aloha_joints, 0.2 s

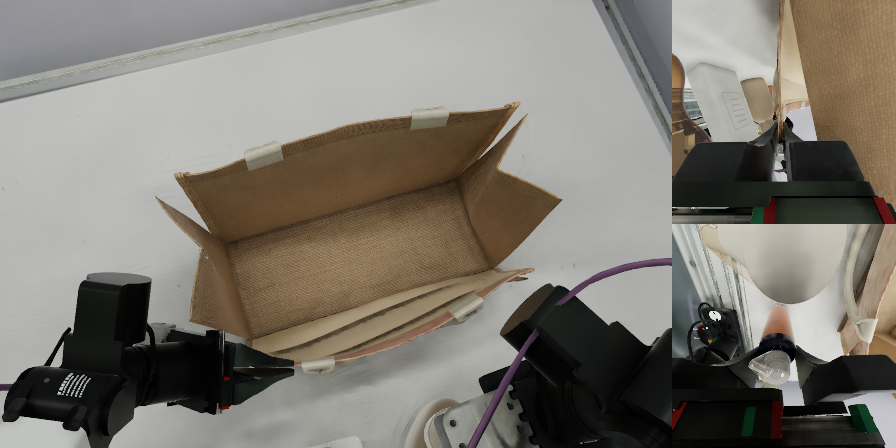R joints 32 66 56 -75 -11 -63, 148 -211 142, -3 21 -98, 99 10 0, 54. L joints -22 94 57 -31 43 -97, 262 47 132, 0 -74 -68, 92 -27 30, 3. Camera 163 4 818, 33 -8 -94, -25 -97 -1
[-0.379, 1.632, 0.987, -0.539, 0.746, -1.689, 0.04, 0.562, 1.153, 0.986, -1.301, -0.188, -1.103, 0.61]

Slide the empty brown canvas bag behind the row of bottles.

[-0.374, 1.674, 0.985, -0.542, 0.666, -1.691, 0.01, 0.551, 1.173, 1.041, -1.399, -0.238, -1.379, 0.14]
